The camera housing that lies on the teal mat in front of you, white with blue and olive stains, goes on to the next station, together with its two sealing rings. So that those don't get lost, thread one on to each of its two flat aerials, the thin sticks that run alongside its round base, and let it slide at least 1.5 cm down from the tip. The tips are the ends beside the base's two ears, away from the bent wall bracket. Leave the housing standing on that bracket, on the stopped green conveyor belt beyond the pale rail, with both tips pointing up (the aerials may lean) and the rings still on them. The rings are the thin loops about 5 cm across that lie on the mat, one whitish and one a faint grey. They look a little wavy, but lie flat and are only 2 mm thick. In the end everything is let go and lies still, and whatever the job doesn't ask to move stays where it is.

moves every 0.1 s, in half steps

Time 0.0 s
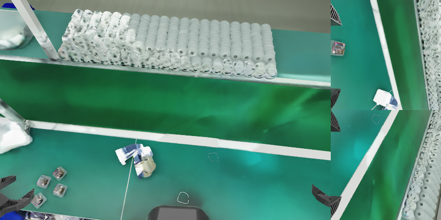C561 R643718300462557573588499547094e615722202 L369722295539558571588497453095e399726202

L505504506500502500500e498500501
L518518521500508500500e500502506
L540534542501518502500e498504510
L561548561503526500500e496504517
L582560572504532499500e496506520
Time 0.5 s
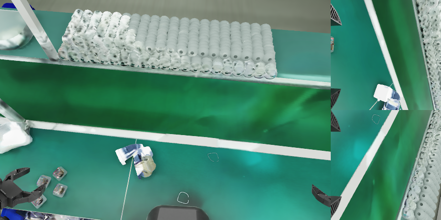C561 R643718300462557573588499547094e615722202 L379730304549557566581500441095e399727204

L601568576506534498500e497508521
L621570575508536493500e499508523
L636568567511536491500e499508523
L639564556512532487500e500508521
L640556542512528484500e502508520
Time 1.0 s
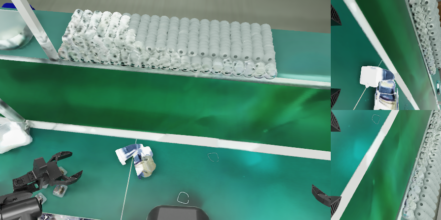C561 R643718300462557573588499547094e615722202 L411745322570546554560502420095e399729209

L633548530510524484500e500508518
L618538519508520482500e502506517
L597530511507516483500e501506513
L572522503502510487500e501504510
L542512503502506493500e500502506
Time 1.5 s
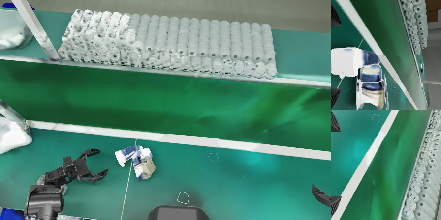C561 R643718300462557573588499547094e615722202 L436753326583532546549501413095e399730212

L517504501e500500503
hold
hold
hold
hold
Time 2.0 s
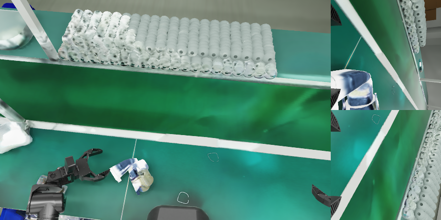C561 R643718300462557573588499547094e615722202 L437753326583532546548501412095e399730212

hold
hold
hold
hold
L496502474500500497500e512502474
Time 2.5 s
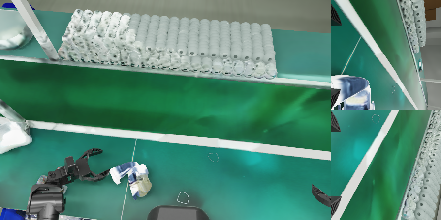C561 R643718300462557573588499547094e615722202 L437753325583531546548501412095e400730210

L483502411502498496500e536500420
L470502359500496500500e557488373
L466504376497496503500e548480391
L481500439e522486449
L495498486
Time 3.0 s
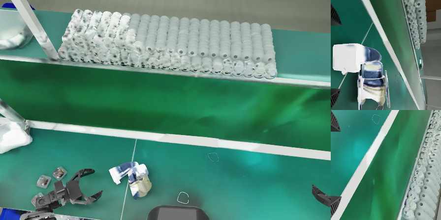C561 R643718300462557573588499547094e615722202 L431754303582531547550500413095e408728192

L502496499
hold
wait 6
L511504504500498500483
L518508508502496499483
L524510509500496497486
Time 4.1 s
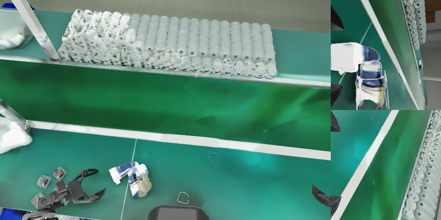C561 R643718300462557573588499547094e615722202 L434754304582530549551500414082e409729192

L522510510500496497493
L519508510
L518508508500496497500
L512506508
L511506506
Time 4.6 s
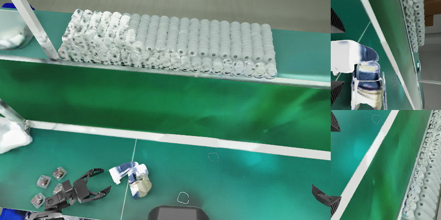C561 R643718300462557573588499547094e615722202 L438756306581529551553500415078e412730192

L511504509
L512504508
L511504506
L510504505
L508504506
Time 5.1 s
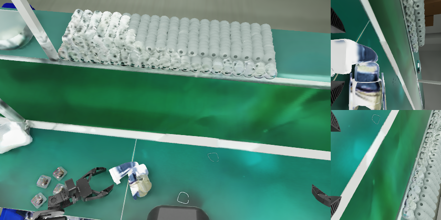C561 R643718300462557573588499547094e615722202 L440757307581529551553500415078e412731193

L508504506
L508504506
L507504505
L507502505
L507502505
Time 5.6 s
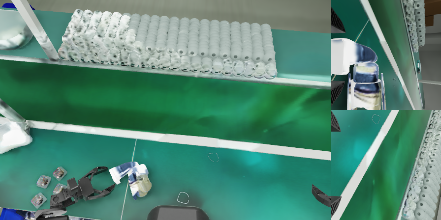C561 R643718300462557573588499547094e615722202 L442757308581529551553500415078e412731193

L507502505500498500500
L507504505
L507504505
L507504505
L507504505
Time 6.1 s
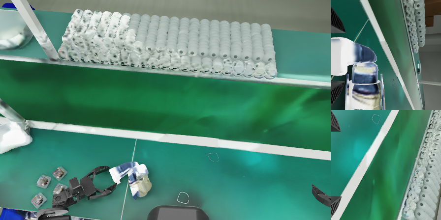C561 R643718300462557573588499547094e615722202 L443758309581529551554500416078e413732194

L507504505
L504502505
hold
hold
hold
L501500502500498500460
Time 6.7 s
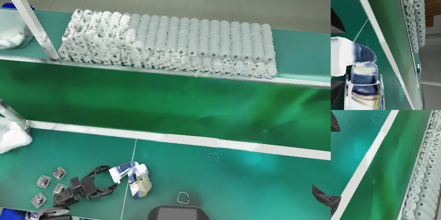C561 R643718300462557573588499547094e615722202 L444758310581529552554500416075e413732194

L500500500500498500460
L500502500500500500460
L499502498499500498460
L499502498499500498460
L500502500500500500460
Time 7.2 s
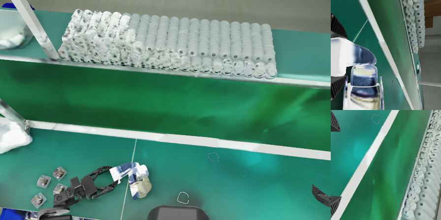C561 R643718300462557573588499547094e615722202 L444758310581528552554500416061e413732194

L500490500
L500478500
L500468500
L500462500
L500462500
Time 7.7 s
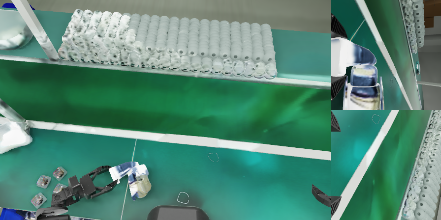C561 R643718300462557573588499547094e615722202 L444753309581529552554499416061e412731193

L500462503
L500464503
L500464503
L500476503
L500486503
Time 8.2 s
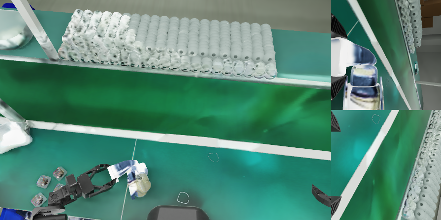C561 R643718300462557573588499547094e615722202 L444747309581529552554499416061e411730193

L500492503
L500492503
L501492502
L501492502
L501496502
hold
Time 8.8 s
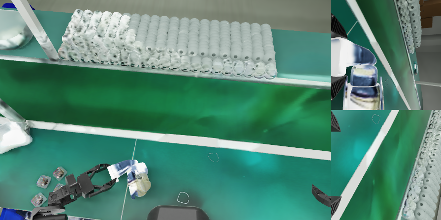C561 R643718300462557573588499547094e615722202 L444747309581529552554499416061e411730193

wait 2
L501496504500500497490e500502503
L506490516502496490490e502508509
L512482535503492482490e505514517
L518474551506488473490e508522527
L520466565507484465490e513528536
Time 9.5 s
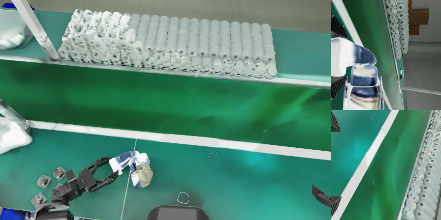C561 R643718300462557573588499547094e615722202 L447741318580514559560494420061e412733197

L522462577503484458490e515532545
L522458589502482453490e516536555
L522456598499480448490e520536562
L526460602494482444490e522534568
L531468608487484442490e523532578
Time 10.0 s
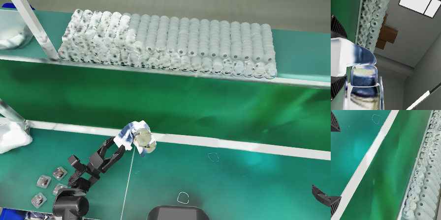C561 R643718300462557573588499547094e615722202 L451730343566481573563462433061e416741212

L539476612481486442490e526530584
L552488611475492445490e527524588
L568498611469496447490e526518594
L584510608462502451490e526512597
L604520598457508458490e529504597
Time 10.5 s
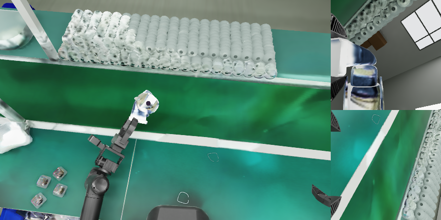C561 R643718300462557573588499547094e615722202 L466731371549477584538418456061e423746234

L619528584454512466490e528498595
L634532568452516473490e526490594
L641536552453520480490e527484591
L644538534454524487490e527478588
L639538516455526494490e524474582
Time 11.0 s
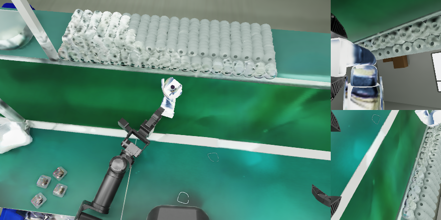C561 R643718300462557573588499547094e615722202 L499742385559506580515401496061e429743257

L629536501457526500490e523472575
L616534489461524505490e522470568
L599534482464522508490e519470561
L582530478470520508490e516470552
L564522479475518508490e514474543
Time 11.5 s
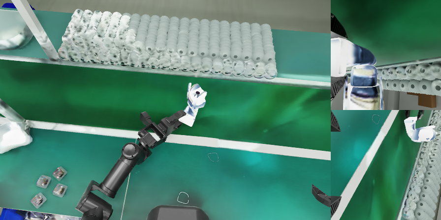C561 R643718300462557573588499547094e615722202 L525753381572534560522406527061e434736272

L547518480481514509490e511478533
L532510485488510508490e508484525
L519506491493506504490e506490513
L510500499e504496507
L504498502
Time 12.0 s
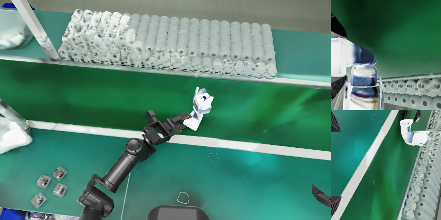C561 R643718300462557573588499547094e615722202 L530755378574543552527410534061e435733276

L504496499
L504496499
L504496499
L504496499
L503498500
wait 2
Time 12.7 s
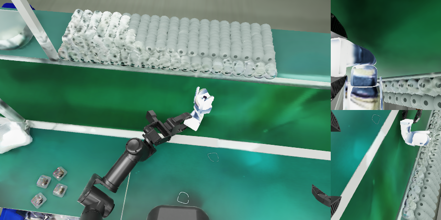C561 R643718300462557573588499547094e615722202 L530755378574542552527410534061e435733276

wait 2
L500506500
L500510500
L500512500
L500512500
L499512498e488492505
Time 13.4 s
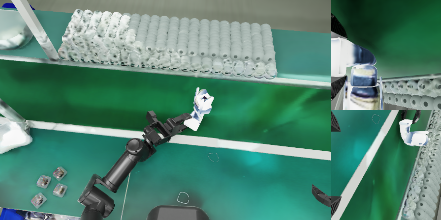C561 R643718300462557573588499547094e615722202 L531757378574542552527410534061e435733276

L499510498e485490508
L497510500
L500506500
L498510501
L498510501
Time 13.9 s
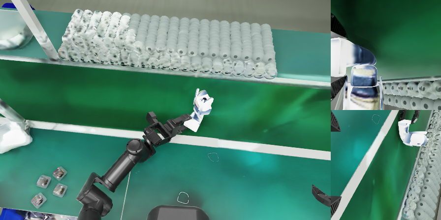C561 R643718300462557573588499547094e615722202 L530759378574542552527410534061e434732277

L500508500
L500508500e491492508
L499508498e490490506
L496510501
L497508503
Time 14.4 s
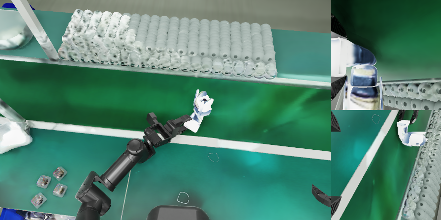C561 R643718300462557573588499547094e615722202 L530761378574542552527410534061e433731278

L497506503
L500504500
hold
hold
hold
L497500500500500503514
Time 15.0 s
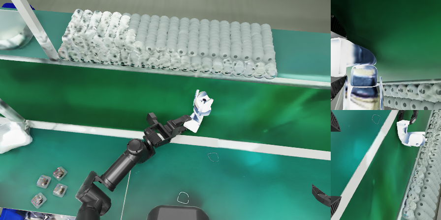C561 R643718300462557573588499547094e615722202 L530762378574542552528410534062e433731278

L497500500500500503509
L500500500500500500507
L497506500
L497506500
L499504498
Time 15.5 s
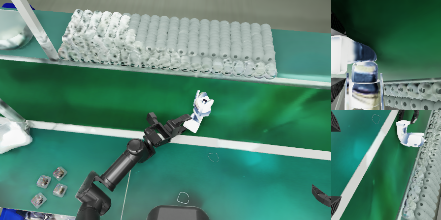C561 R643718300462557573588499547094e615722202 L531761378574542552527410533069e433731278

L499504498
L491496492
L482488489
L479482489
L481480487
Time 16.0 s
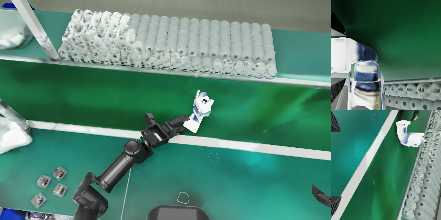C561 R643718300462557573588499547094e615722202 L527759376574543552528410534069e429731276

L481480485
L480480486
L481482487
L486486491
L488482492
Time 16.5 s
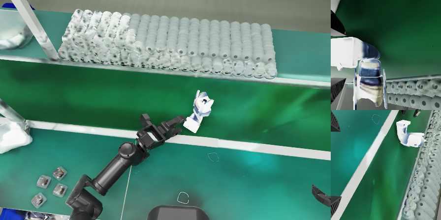C561 R643718300462557573588499547094e615722202 L523755373574543552528410534069e424731274

L488476489
L485472492
L486472491
L488472492
L488472492
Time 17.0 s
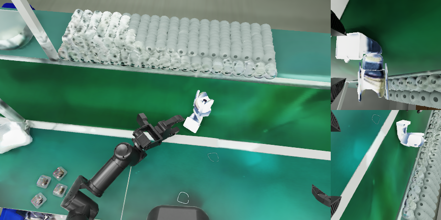C561 R643718300462557573588499547094e615722202 L520749371574543552528410534069e421731272

L486474491
L488476492
L493486495
L499494498
hold
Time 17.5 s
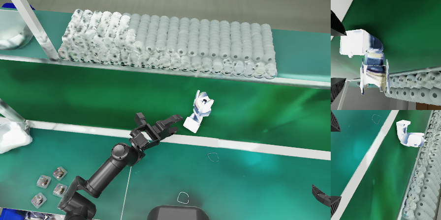C561 R643718300462557573588499547094e615721202 L518745369574542552528410534069e419731271

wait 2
R503498500499500498500e504496499
R507496502495498491500e513484497
R514492504488498484500e527466495
R519488507485496476500e539446495
R522482513479492470500e548430500
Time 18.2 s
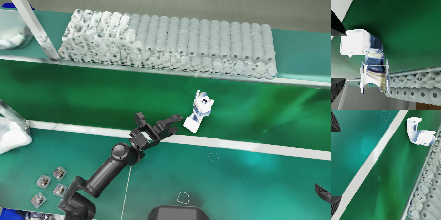C561 R646715301468568566586492550094e621713202 L518745369574542552528410534069e419731271

R520480523476488463500e553416509
R512480535473484460500e555404521
R500486548472480458500e554398535
R485494561472476456500e549398553
R467506574472470456500e542402572
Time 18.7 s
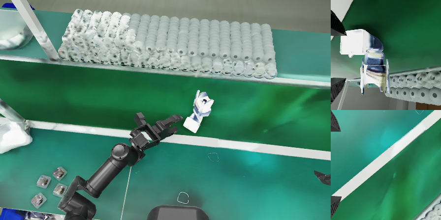C561 R646711313489589544570475568094e634689212 L518745369574542552528410534069e419731271

R443520584472464458500e534408593
R423540588471458464500e521422609
R402562586472456468500e509442622
R383582579473454473500e496462629
R362598567476452479500e483484632
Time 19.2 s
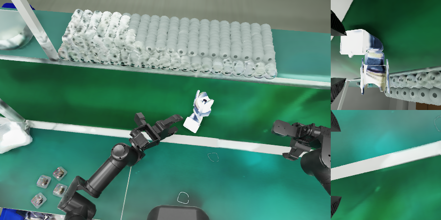C561 R621725335505598521530478593094e637674241 L518745369574542552528410534069e419731271

R351612551478452484500e473506627
R343618531478452490500e464526619
R339620511479456497500e456540608
R346612494483460502500e454548591
R357600479484464503500e453552573
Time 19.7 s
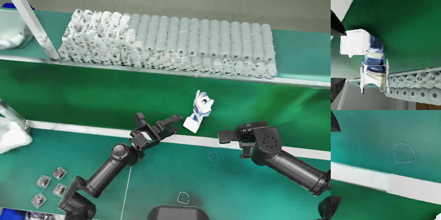C561 R582753340505600507490494599094e628680268 L518745369574542552528410534069e419731271

R371586472486470505500e455550558
R394568470490476506500e463544543
R425548475494484505500e473534527
R457528484497492503500e483520514
R482512495e492508507
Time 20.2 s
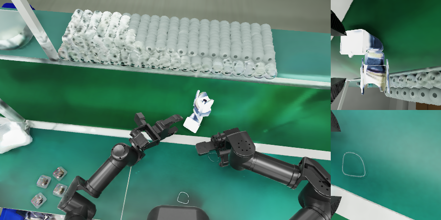C561 R561766335500600500475500597094e620689277 L518745369574542552528410534069e419731271

R497502500
hold
hold
hold
R497508500500502500465
R497514500500504500465
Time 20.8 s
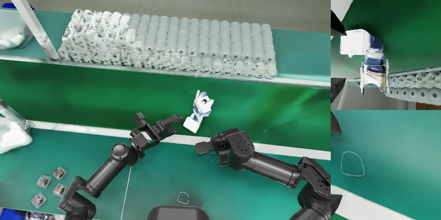C561 R561767335500600500476500597084e620689278 L518745369574542552528410534069e419731271

R497516497498504501469
R499514498498504501483
R497512500
R497510500500504500500
R499508498
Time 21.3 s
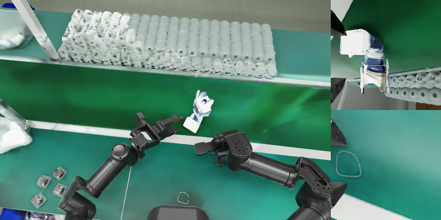C561 R560770335500600500479500598060e619691278 L518745369574542552528410534069e419731271

R499508498
R497508500500502500500
R497510500
R499510498500504500500
R502508499
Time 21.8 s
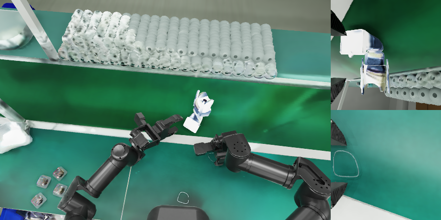C561 R560772335500600500481500598060e618692278 L518745369574542552528410534069e419731271

R499508498
R497508500498502501500
R497508500
R498508501500504500500
R499508498
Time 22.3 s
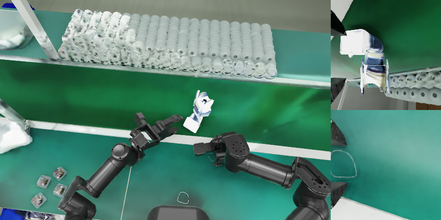C561 R560773335500600500483500599060e618693279 L518745369574542552528410534069e419731271

R499506498
hold
hold
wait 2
R500500500500502500475
R500500500500502500475
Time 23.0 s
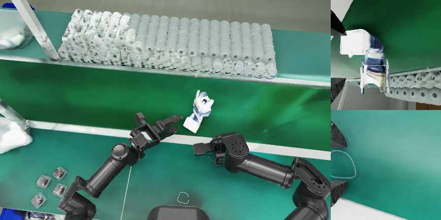C561 R560774335500600500484500599050e618693279 L518745369574542552528410534069e419731271

R498500501500500500481
R500500497500500500491
R502500499500500500491
R502500499500500500491
R502490499
R502478499
R502468499
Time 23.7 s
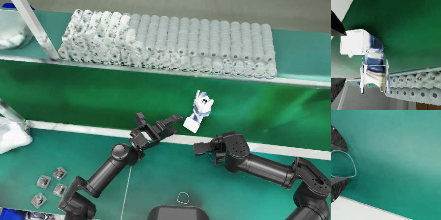C561 R560771334500600500484500599045e618692279 L518745369574542552528410534069e419731271

R501466502
R501466502
R500478500
R498490501
hold
